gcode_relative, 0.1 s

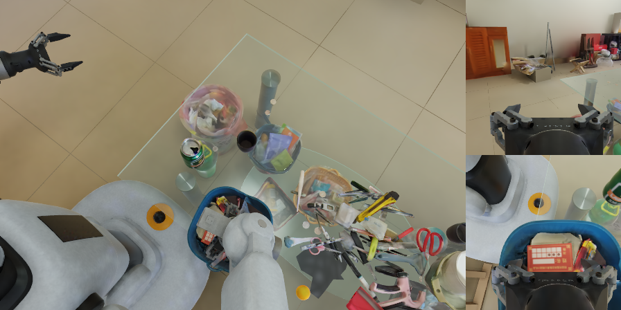R 277 -206 87, -7 27 -96, 97 24 -1, 100. L 421 446 165, 89 -37 -27, -39 -92 0, 102. Camera 260 -276 1001, 22 18 -96, 63 -78 0

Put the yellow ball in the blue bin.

T1 G91 G1 X0.7 Y-8.0 Z10.9 A0.0 B0.0 C0.0 S59.6
